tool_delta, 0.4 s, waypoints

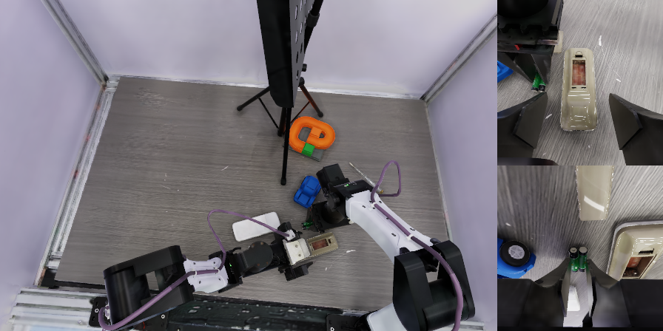R 189 877 195, -1 100 0, 22 0 -98, 19. L 155 841 120, 92 26 28, 29 0 -96, 78. Camera 892, 1 92 40, 100 -1 0

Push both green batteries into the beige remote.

R500499479500500500494 L469500504500500500501
